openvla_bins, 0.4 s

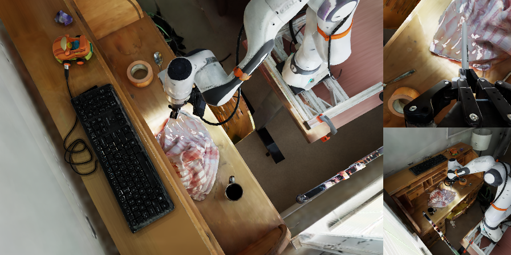R -57 -71 1186, -7 27 96, -24 93 -28, 13. Camera 1335, 1 -29 -96

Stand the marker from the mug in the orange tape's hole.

99 95 143 128 129 137 1
